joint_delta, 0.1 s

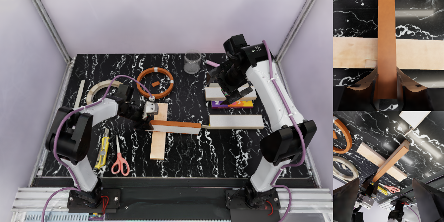R joints 17 101 112 -84 0 75, 335 -165 251, 28 9 -95, -80 -52 -29, 86. L joints -19 102 59 -27 51 61, 297 89 60, -3 -80 -60, -100 1 4, 22. Camera -174 7 949, 52 2 -85, 1 -100 -2

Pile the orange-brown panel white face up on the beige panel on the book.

R502499494506500500501 L500484520465501500478
